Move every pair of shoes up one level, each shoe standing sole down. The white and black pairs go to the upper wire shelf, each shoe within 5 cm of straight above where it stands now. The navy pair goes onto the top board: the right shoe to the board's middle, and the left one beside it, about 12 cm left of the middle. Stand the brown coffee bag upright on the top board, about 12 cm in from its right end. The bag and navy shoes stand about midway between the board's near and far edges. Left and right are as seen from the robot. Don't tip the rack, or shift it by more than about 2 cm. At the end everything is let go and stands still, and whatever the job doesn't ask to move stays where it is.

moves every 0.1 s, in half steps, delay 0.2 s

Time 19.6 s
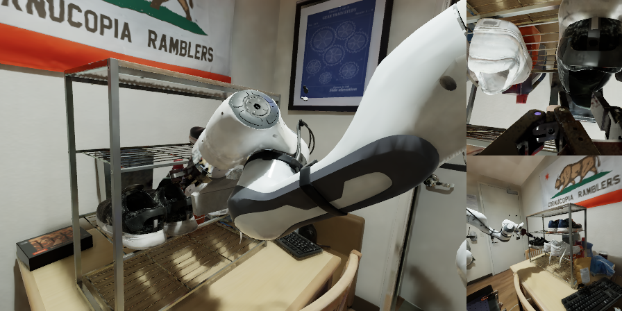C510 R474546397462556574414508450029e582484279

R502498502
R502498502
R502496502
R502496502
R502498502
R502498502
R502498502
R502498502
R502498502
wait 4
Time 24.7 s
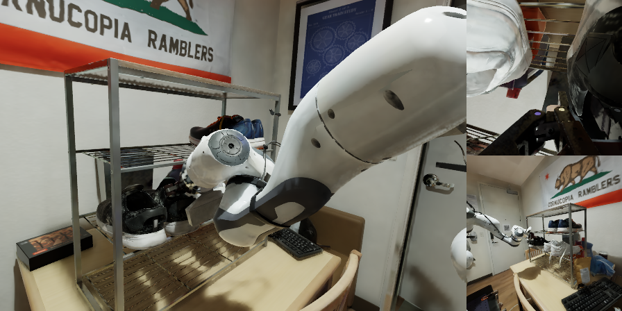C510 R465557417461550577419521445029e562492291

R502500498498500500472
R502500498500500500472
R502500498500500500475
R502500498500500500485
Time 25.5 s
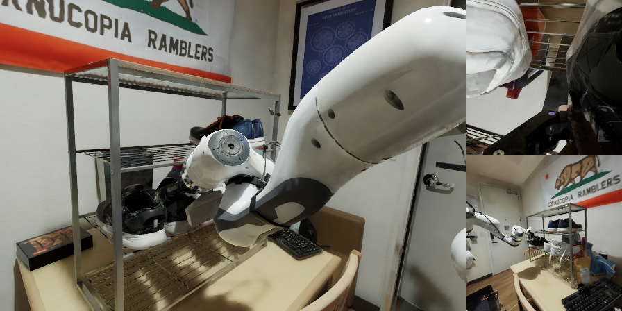C510 R465557416461550577419521445008e562492291

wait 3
R504494497502500500493
R507488495506500503493
R507488495
R507488495
R504488497
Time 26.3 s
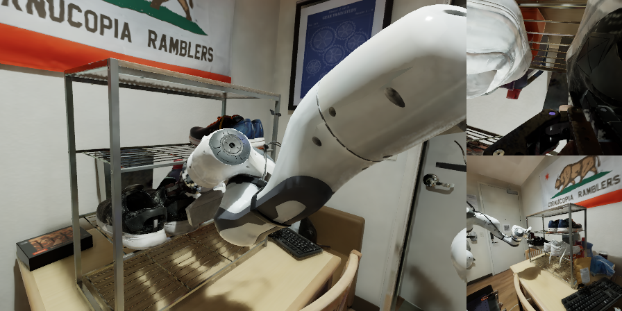C510 R465557416461550577419521445008e562492291

R504488497
R502488498
R502488502
R499490504
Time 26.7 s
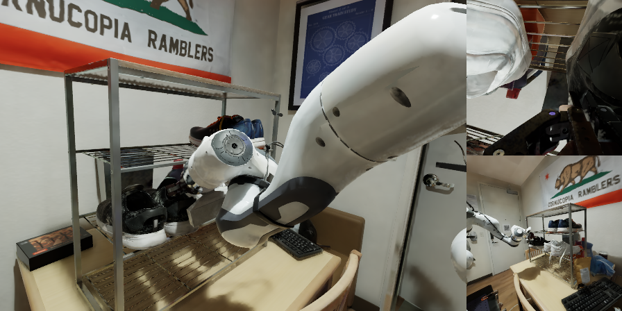C510 R466557415460550577419521445008e563492290

R499494506
R499496506
hold
hold
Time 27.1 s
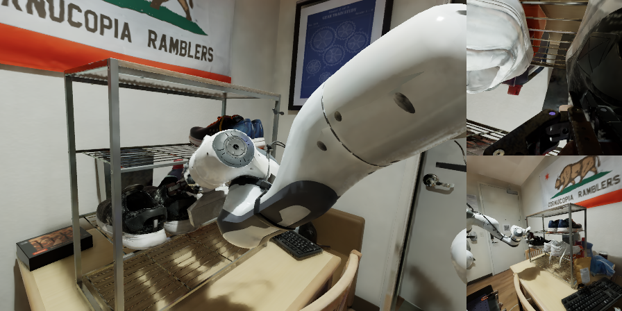C510 R466556415460548578419521446008e562493289

hold
hold
hold
R504496497
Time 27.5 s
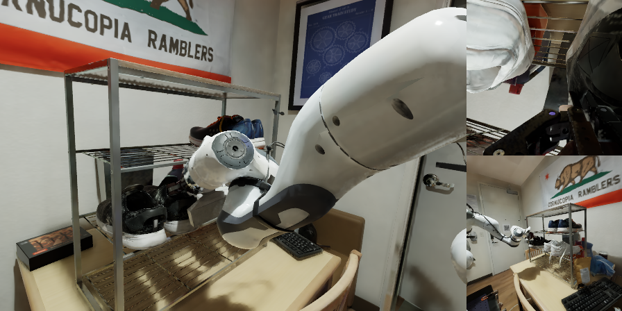C510 R466556416461547579418521446008e562493288

R513492492498498498493
R526486483501498496493
R540484475501498494493
R558480459501498490493
R573480451500498488493
R582480446500498486493
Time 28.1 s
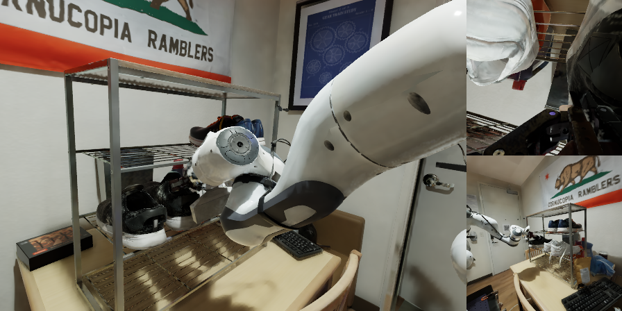C510 R469552415461546580418522447008e565493285

R583490437498500484493
R582500428496502481493
R579508422497504479493
R563512438496502481493
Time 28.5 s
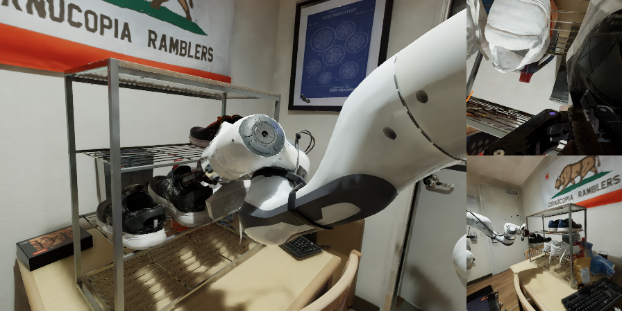C510 R478545407461545581419524447008e574490277

R563506440498504482493
R565500440500506482493
R569492435502508482493
R560496446502506484493
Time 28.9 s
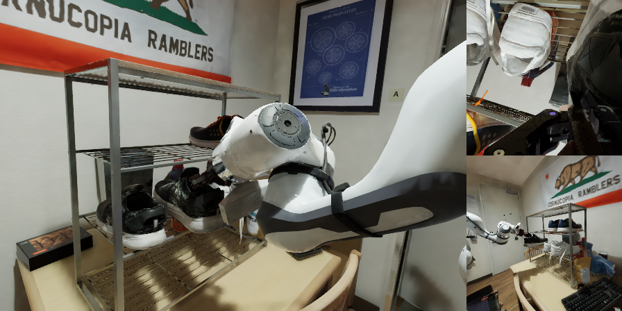C510 R485543397463547580420527447008e587489269

R564492444504508484493
R570488445504510482493
R578482442504510482493
R567486453502508484493
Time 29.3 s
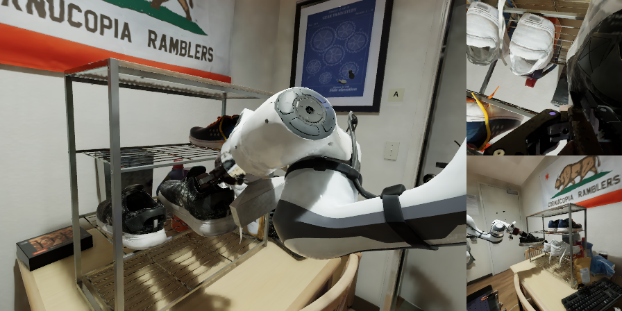C510 R491540387466548581419529449008e598490262

R571484453502508484493
R577482454502510484493
R583476451502512482493
R570484461502510484493
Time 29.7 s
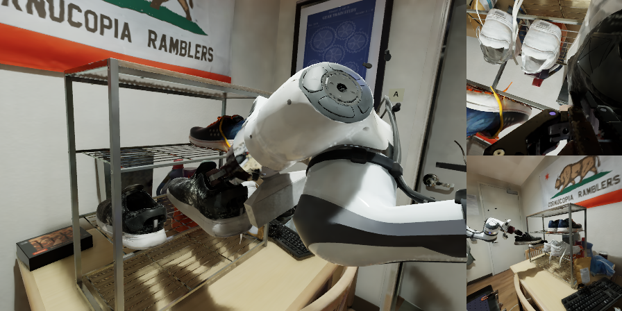C510 R497535378470548582419532451008e610494257

R583468453504510484493
R596452444504512484493
R602430445506514487493
R600412445508512489493
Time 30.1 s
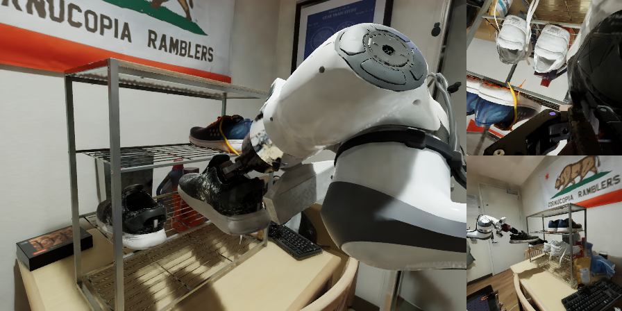C510 R505528371474548584417534455008e621498253

R573404467511510493493
R547400492513508496493
R506412529510506497493
R476424559509504495493
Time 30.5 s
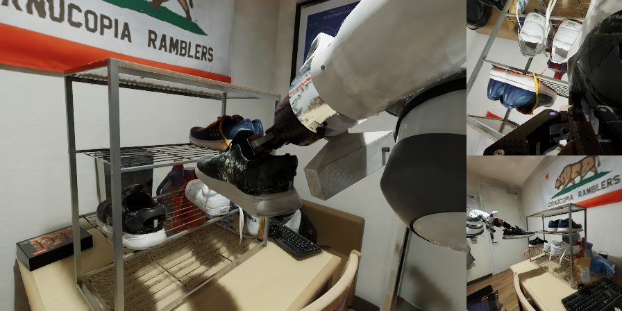C510 R516513362476545586415533459008e634506249

R453446580507502493493
R435464594505500493493
R424482599501498492493
R435498578499496490493
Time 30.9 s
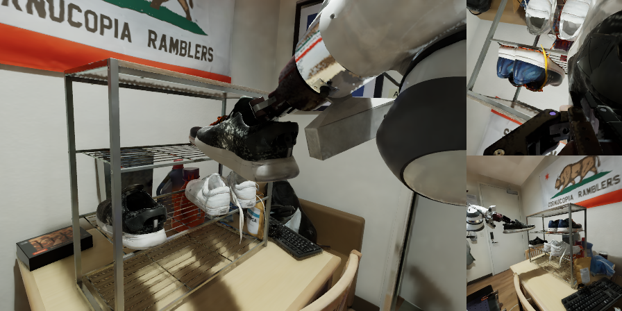C510 R514500366474539588413531461007e630506249

R430508573497494490493
R426512571497492490493
R419512578497490490493
R432514568499492490493
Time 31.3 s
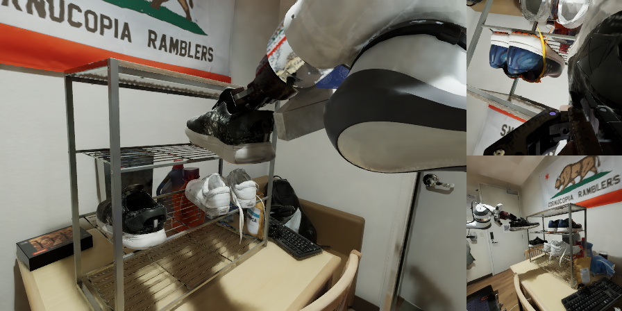C510 R506497376472538588413529460007e619498252

R432516574497492490493
R427518577497490492493
R420518582497488492493
R432520570497490492493
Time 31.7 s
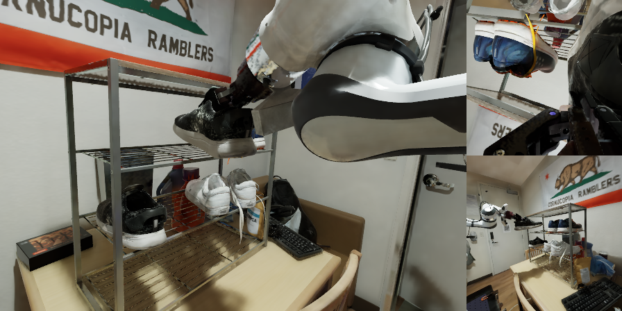C510 R498496384468537587414528457007e610492258

R432520574497488492493
R427520577497486494493
R420520582497484494493
R432520570495488493493
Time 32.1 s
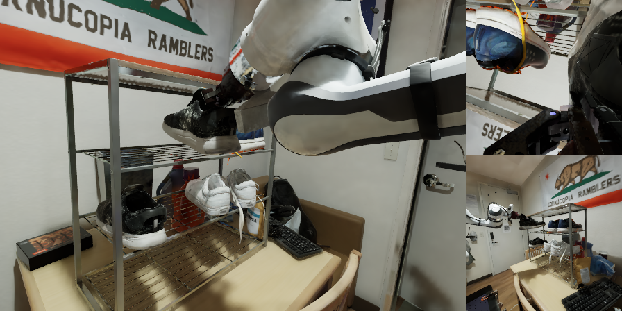C510 R490496393464537586416527453007e602486265

R432520574495486493493
R427518575495482495493
R422518582495480495493
R424524585493478495493
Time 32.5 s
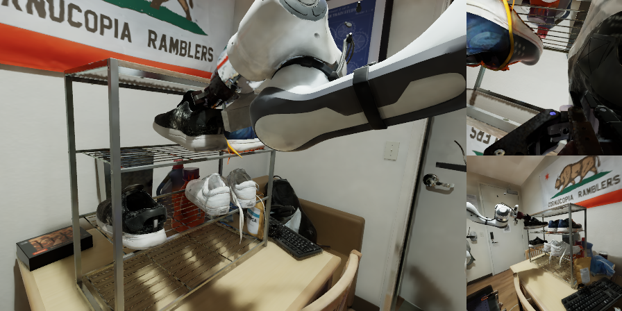C510 R482497402459537583418526449007e595481275

R428528581493478495493
R436526570493478495493
R449520548495482495493
R457522535495484493493
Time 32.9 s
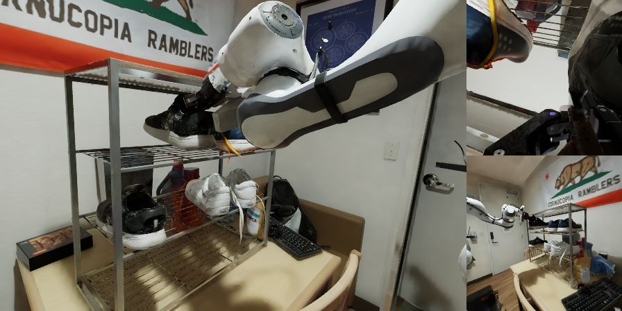C510 R474499413454538580422525443007e590477287

R464524525495486491493
R467526522495488491493
R471526520497488492493
R478520517497490494493
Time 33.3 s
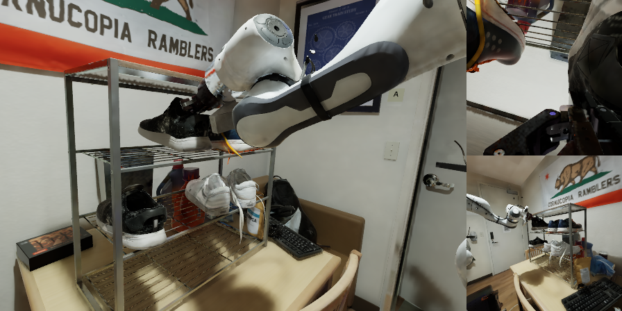C510 R470502418450541577425524438007e588474297

R482518512497490494493
R485520508495492491493
R485518504495492491493
R488522502495494489493
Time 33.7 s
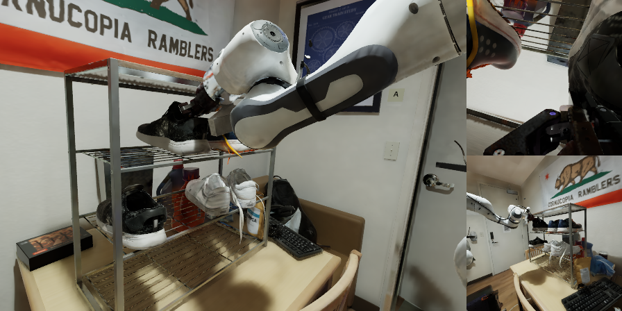C510 R468504420449543575426524437007e588473300

R490526503494494487493
R492524503494496487493
R492520503495496489493
R492514503495496491493
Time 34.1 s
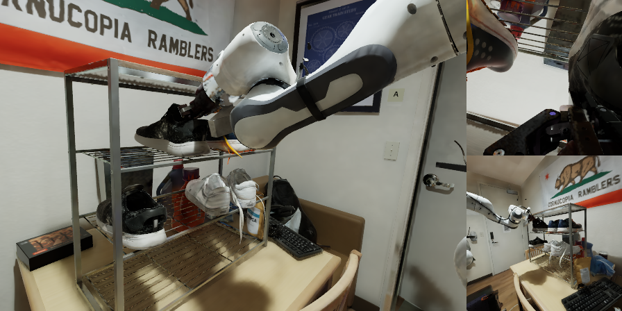C510 R468506420449544574428524435007e588473302

R492512503497496492493
R492512503497496492493
R492512503497496490493
R494510503497498492493
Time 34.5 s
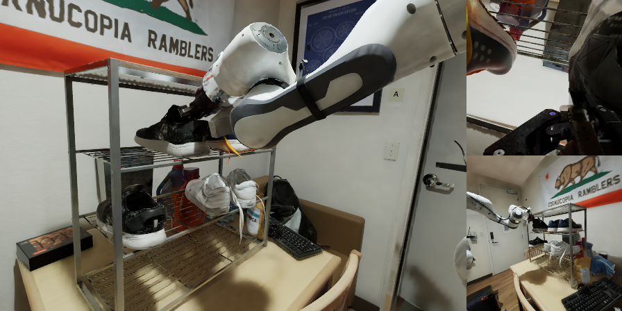C510 R468507420449545573428524435007e589472303

R495506505
R497502504
hold
hold
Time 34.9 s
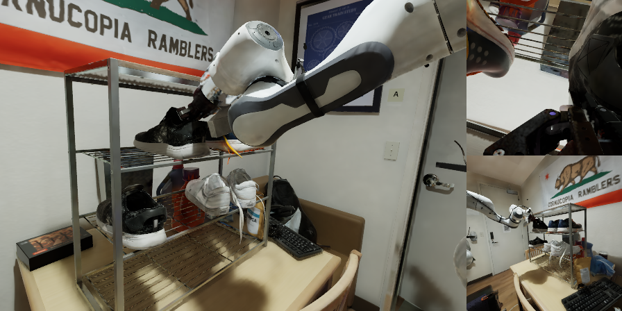C510 R467508420450548572430526434007e589472305

hold
hold
hold
hold
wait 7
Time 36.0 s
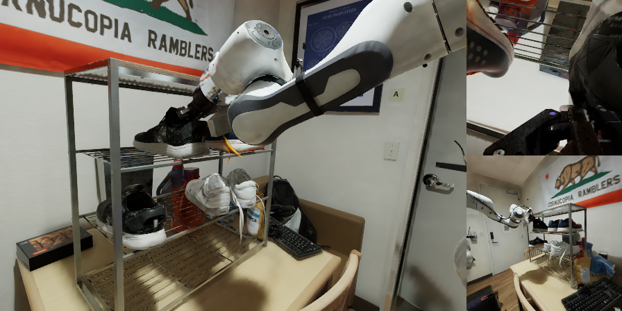C510 R466508420450548572430526433007e589472306

hold
hold
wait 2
R504500501498500500517
R504500501496500499517
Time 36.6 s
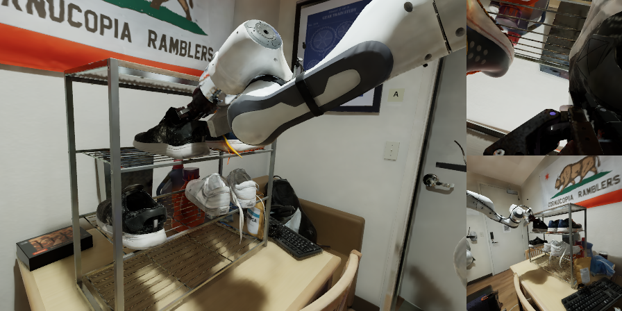C510 R466508420450548572430526433007e589472306

R504500501496500499517
R502502500496500497507
R499504496
R497506494
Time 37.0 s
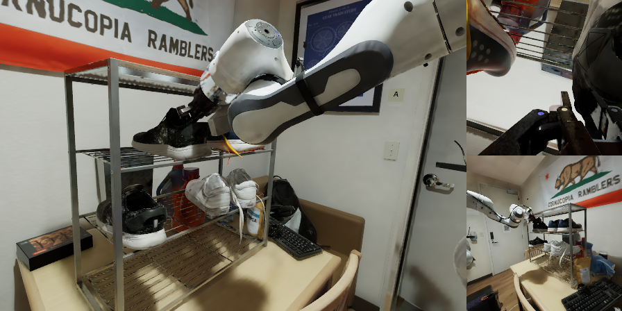C510 R467507421450548572430526434025e589472306

R497504496
R498502498
hold
hold
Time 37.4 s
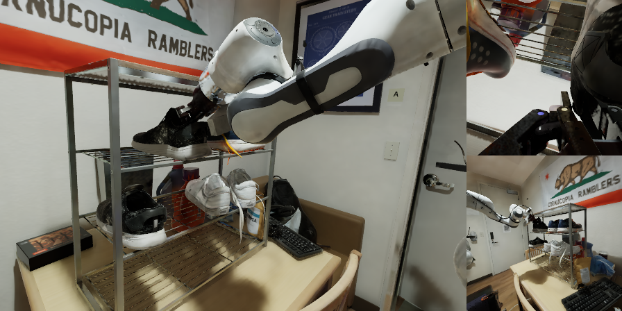C510 R467508420451549572430526434025e589472306

hold
hold
hold
hold
